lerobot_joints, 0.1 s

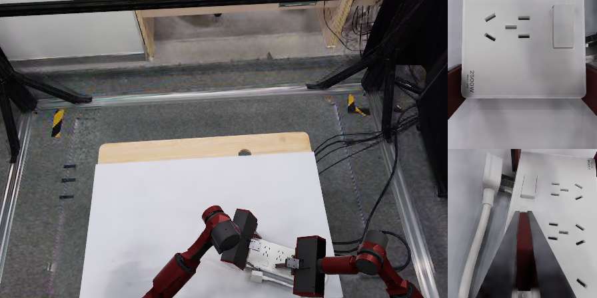R joints 110 -61 -117 -119 62 84 -30, 250 -151 44, 15 64 -76, 97 -23 0, 0. L joints -97 -119 144 -94 -10 106 50, 308 -73 24, -15 -40 -90, -93 37 -1, 85. Camera 70 26 1203, 46 -2 -89, -7 -100 -1
{"right_j1.pos": 110.2, "right_j2.pos": -60.7, "right_j3.pos": -117.2, "right_j4.pos": -119.2, "right_j5.pos": 62.3, "right_j6.pos": 84.0, "right_j7.pos": -30.1, "right_grip.pos": 0, "left_j1.pos": -96.8, "left_j2.pos": -119.1, "left_j3.pos": 144.1, "left_j4.pos": -93.5, "left_j5.pos": -9.8, "left_j6.pos": 105.7, "left_j7.pos": 50.5, "left_grip.pos": 93}

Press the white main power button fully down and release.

{"right_j1.pos": 111.1, "right_j2.pos": -60.9, "right_j3.pos": -116.8, "right_j4.pos": -120.4, "right_j5.pos": 62.0, "right_j6.pos": 86.3, "right_j7.pos": -28.8, "right_grip.pos": 0, "left_j1.pos": -96.8, "left_j2.pos": -119.1, "left_j3.pos": 144.1, "left_j4.pos": -93.5, "left_j5.pos": -9.8, "left_j6.pos": 105.7, "left_j7.pos": 50.5, "left_grip.pos": 85}
